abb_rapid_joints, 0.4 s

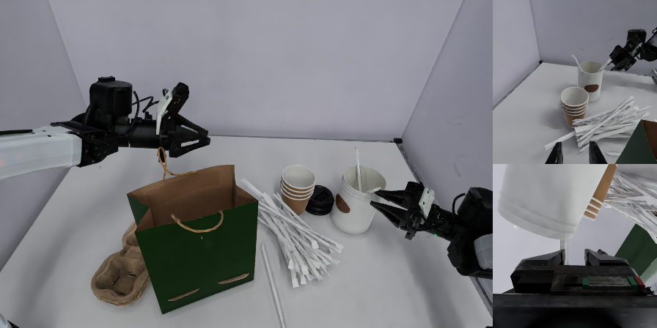R joints -8 94 21 66 -64 -31, 330 -291 165, 55 83 -6, -77 48 -43, 24. L joints -22 95 70 7 52 15, 375 102 289, 23 -95 -21, -97 -24 0, 22. Camera -149 14 676, 75 -1 -66, 2 -100 3
T_ROB_R: MoveAbsJ [-8.3,93.9,20.6,66.5,-64.3,-31.4], vmax, fine, tool0;
T_ROB_R: g_MoveTo 23.6;
T_ROB_L: MoveAbsJ [-22.0,95.3,69.7,6.7,52.3,14.8], vmax, fine, tool0;
T_ROB_L: g_MoveTo 21.6;

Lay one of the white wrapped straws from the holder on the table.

T_ROB_R: MoveAbsJ [-7.1,93.8,22.8,66.6,-62.3,-30.5], vmax, fine, tool0;
T_ROB_R: g_MoveTo 22.6;
T_ROB_L: g_MoveTo 22.4;
